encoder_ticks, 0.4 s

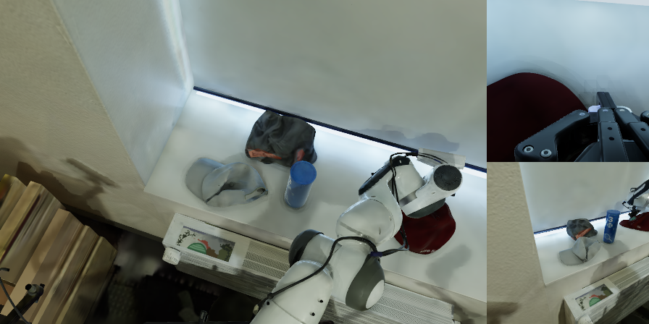R joints -34 73 -22 -55 34 148 137, 591 -646 28, 29 -32 -90, -35 -91 21, 1. Camera 49 4 1311, 45 -1 -89, 0 -100 1
1657,2881,1795,1427,2429,3736,3602,1

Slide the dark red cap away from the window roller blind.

1680,2861,1796,1386,2436,3733,3621,0
